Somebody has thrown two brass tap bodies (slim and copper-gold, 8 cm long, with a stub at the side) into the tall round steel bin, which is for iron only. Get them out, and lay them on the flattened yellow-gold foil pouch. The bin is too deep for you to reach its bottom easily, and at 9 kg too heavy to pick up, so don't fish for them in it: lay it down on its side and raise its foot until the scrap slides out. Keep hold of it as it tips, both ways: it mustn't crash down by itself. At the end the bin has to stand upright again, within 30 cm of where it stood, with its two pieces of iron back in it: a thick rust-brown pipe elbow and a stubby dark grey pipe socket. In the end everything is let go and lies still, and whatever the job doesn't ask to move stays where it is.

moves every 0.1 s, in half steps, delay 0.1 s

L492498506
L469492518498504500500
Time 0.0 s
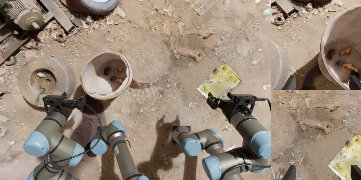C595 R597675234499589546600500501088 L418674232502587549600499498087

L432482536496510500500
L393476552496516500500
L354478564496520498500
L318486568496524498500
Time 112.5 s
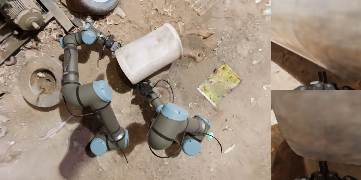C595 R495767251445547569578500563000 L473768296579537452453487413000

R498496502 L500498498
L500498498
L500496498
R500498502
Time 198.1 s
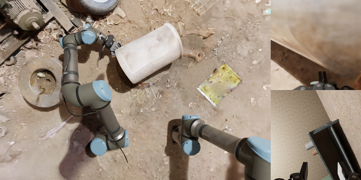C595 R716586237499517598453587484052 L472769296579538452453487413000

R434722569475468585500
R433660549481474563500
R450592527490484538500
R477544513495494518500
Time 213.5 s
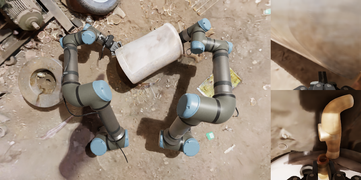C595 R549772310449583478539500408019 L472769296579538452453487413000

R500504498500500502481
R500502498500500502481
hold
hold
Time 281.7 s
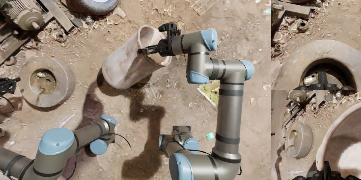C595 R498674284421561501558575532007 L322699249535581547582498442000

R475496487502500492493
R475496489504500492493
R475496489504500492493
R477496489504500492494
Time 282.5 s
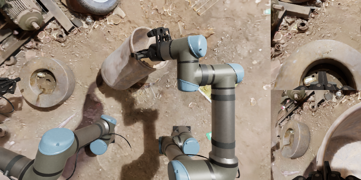C595 R489673279427568504564568536007 L322699249535581547582498442000

R477498489502500492493
R477498489504500492493
R477500489504500492493
R479500489504500492493
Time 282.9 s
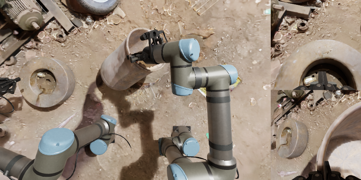C595 R485672277430571506568564537007 L322699249535581547582498442000

R477500489504500492493
R477500489504498494493
R477500489504500494493
R477500489504500492493
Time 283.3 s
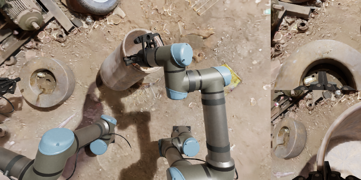C595 R481672275432573507570561538007 L322699249535581547582498442000

R477502489502500492493
R478502491502498492493
R476502491504500492493
R476502491504500492494
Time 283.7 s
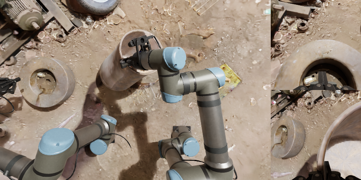C595 R477672272435576509572557539007 L322699249535581547582498442000

R478502491504500492493
R478502491504500492493
R478502491504500492494
R478504493504500492493
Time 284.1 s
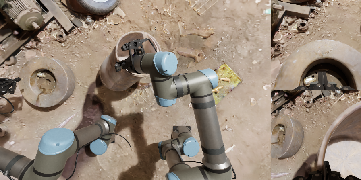C595 R472673269439579511575552541007 L322699249535581547582498442000

R476504491504498492494
R476504493504498494493
R478504493504500492493
R476504493504500492494
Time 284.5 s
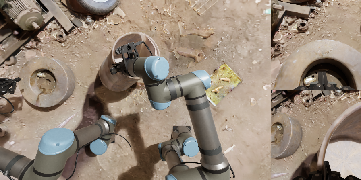C595 R468674267442580512576549542007 L322699249535581547582498442000

R478504493504500492494
R478504495504500492493
R478506493504500492493
R478506493504500492494
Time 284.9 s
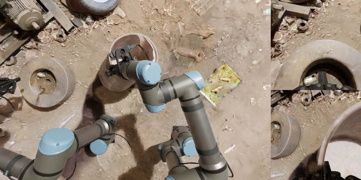C595 R463675264446583514579544543007 L322699249535581547582498442000

R478506493504500492493
R476506493504500492493
R478506495504500492493
R480506495504500492493
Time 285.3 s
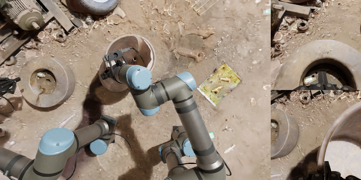C595 R460676262449585516580540544007 L322699249535581547582498442000

R478506495504500492493
R480506495504500492493
R480506495504500494493
R482506497506500494493
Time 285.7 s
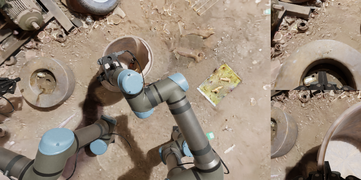C595 R455677260453586518582535545007 L322699249535581547582498442000

R482506497506500494493
R486504499504500494494
R490504499502500494494
R490504499502500494493
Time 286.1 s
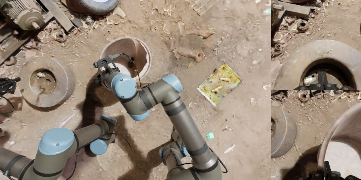C595 R452678258455587520583532546007 L322699249535581547582498442000

R490504499504500494493
R490504499
R490504501
R494502504
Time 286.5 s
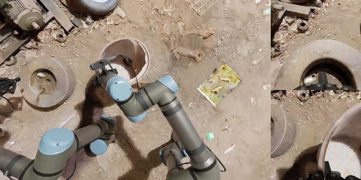C595 R450679257457588521584530546007 L322699249535581547582498442000

R496502504502500496494
R496502504
R494502504
R496502504502500496493
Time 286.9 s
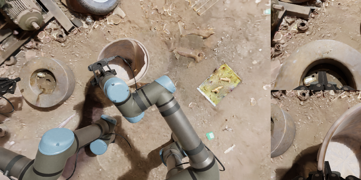C595 R449680256458588521584529546007 L322699249535581547582498442000

R496502506
R498502504
R498502504502500496494
R498502504
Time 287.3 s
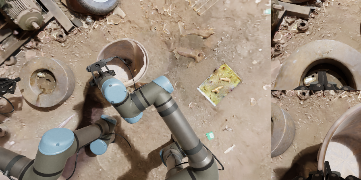C595 R448680255459589522584527547007 L322699249535581547582498442000

R498500506
R500500506
R500500506
R498502506502502496494
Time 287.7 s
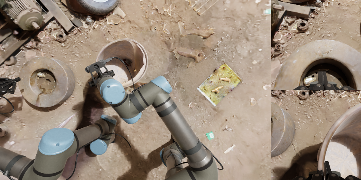C595 R447680255460589522584526547007 L322699249535581547582498442000

R498502506
R498502506
R500500504
R498502504502500498493
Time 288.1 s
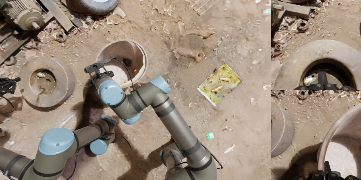C595 R446681255461589522585525546007 L322699249535581547582498442000

R498502504
R498500506
R502500508
R502500508
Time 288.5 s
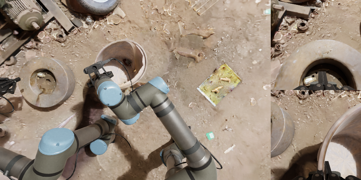C595 R445681254461589523585525547007 L322699249535581547582498442000

R504498508
R504498508
R504498508
R504498508
R504500508
R504500508
R504498508
R504498508
R504498508
R504498508
R504498508
R498502506502500496493
R494504502504500494494
R488506499504500492493
R486508499504500492493
R482510495504500492493
R480512495506500492493
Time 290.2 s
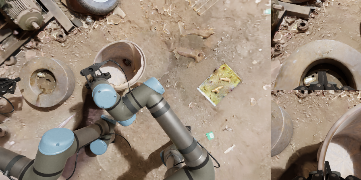C595 R443683253464590524586521547007 L322699249535581547582498442000

R478512495506500492493
R478514495505500490494
R488508499504500492493
R488508499504502492493
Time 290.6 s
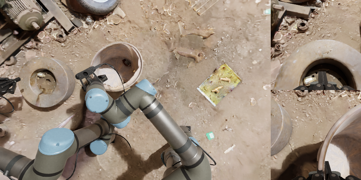C595 R439685250468591527586516548007 L322699249535581547582498442000

R486510497504502492494
R486510497504500494494
R486510497504500494493
R486510499504500492493
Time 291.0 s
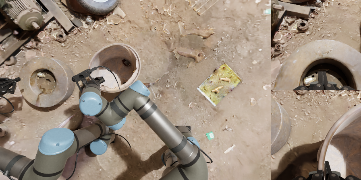C595 R436687249471591528587512548007 L322699249535581547582498442000

R488508499504500492494
R490508499504500494493
R490508499504500494494
R490508499504502494493
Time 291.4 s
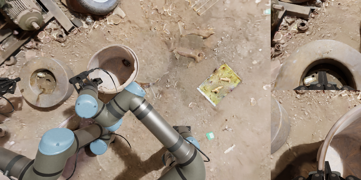C595 R433689247474592530587508548007 L322699249535581547582498442000

R492506502502500494493
R494506504504500494493
R494506504502500494494
R494506504504500494494
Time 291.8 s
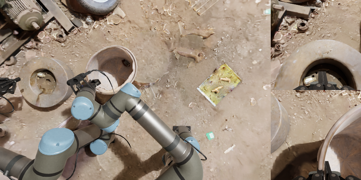C595 R431691246477592531587506549007 L322699249535581547582498442000

R494504504
R496504504
R498502506502502496493
R498502506504502496493
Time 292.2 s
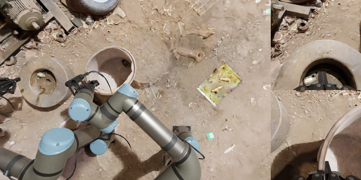C595 R429692245478592532587504549007 L322699249535581547582498442000

R498502506
R498502504504500496494
R498504504
R498502504
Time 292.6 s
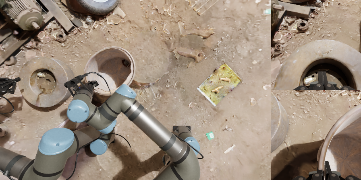C595 R428693244480592533587502549007 L322699249535581547582498442000

R500502506
R498502506502500496493
R498502506
R500500508
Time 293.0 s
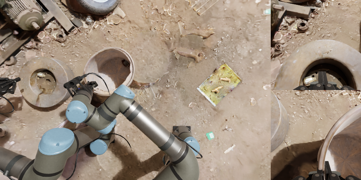C595 R427694244480592533587501549007 L322699249535581547582498442000

R502500508502502496494
R500500508
R500500506
R502500508
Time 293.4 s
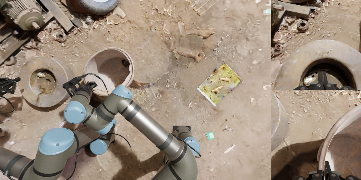C595 R426694244481592533588500548007 L322699249535581547582498442000

R502500506504500496494
R500500506
R500500506
R500500508
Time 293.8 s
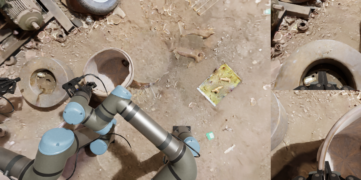C595 R426695243482592534587499549007 L322699249535581547582498442000

R500500508
R500500508
R500500506
R502500508502500496493
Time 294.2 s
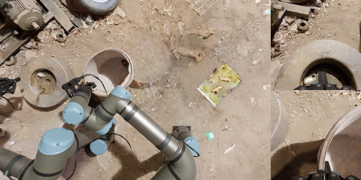C595 R425695243482592534587499549007 L322699249535581547582498442000

R502498508
R504498508
R504496508
R504496508
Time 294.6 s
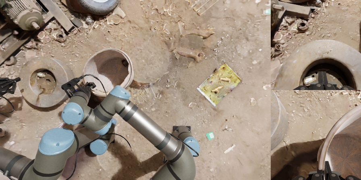C595 R425696243483592534587498549007 L322699249535581547582498442000

R504496508
R504496508
R504496508
R504496508
R504496508
R504496508
R504496508
R504496508
R504496508
R502498508
R502500508
R502500508
R500500506
R500500506
R500502506
R498502504
R498504504
R498504504
R498504504
R498504502
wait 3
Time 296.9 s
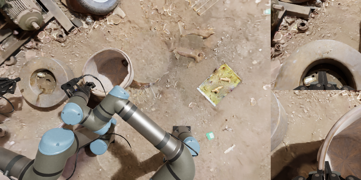C595 R425696243483592535588497548007 L322699249535581547582498442000

hold
hold
hold
R500502500500500500540
R500502500500500500540
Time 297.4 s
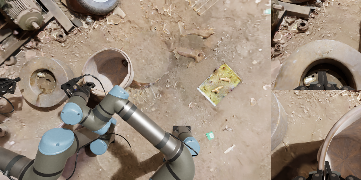C595 R424696243483592535587497548007 L322699249535581547582498442000

R500502500500500500540
R500500500500500500540
R500500500500500500527
R500500500500500500514
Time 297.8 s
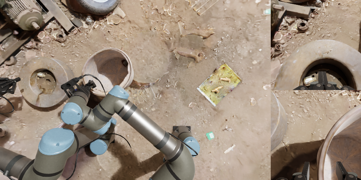C595 R424696243484592535587497548059 L322699249535581547582498442000

hold
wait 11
R500468498
R502400494
R509338486
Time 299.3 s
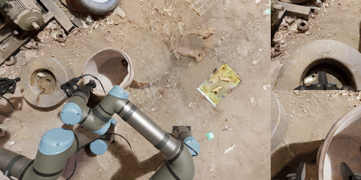C595 R425693243484592535587497549060 L322699249535581547582498442000

R513346485
R511416489
R504472494
R500494498
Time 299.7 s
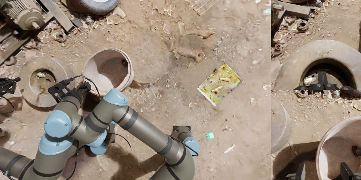C595 R426672241484592535587497549060 L322699249535581547582498442000

R500494498
R502494500
hold
hold
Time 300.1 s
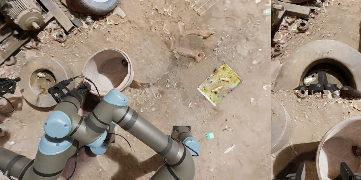C595 R426671241484592535587497549060 L322699249535581547582498442000

hold
hold
hold
hold
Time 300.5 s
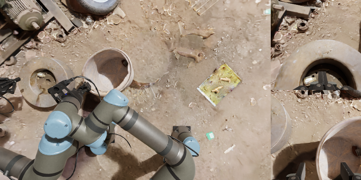C595 R426671241484592535587497549060 L322699249535581547582498442000

hold
hold
hold
hold
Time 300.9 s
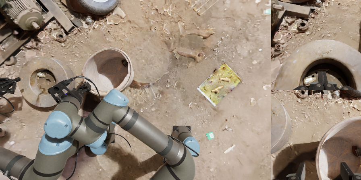C595 R426671241484592535587497549060 L322699249535581547582498442000

hold
hold
hold
hold
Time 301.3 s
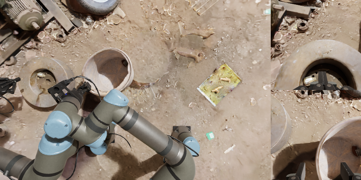C595 R426671241484592535587497549060 L322699249535581547582498442000

done
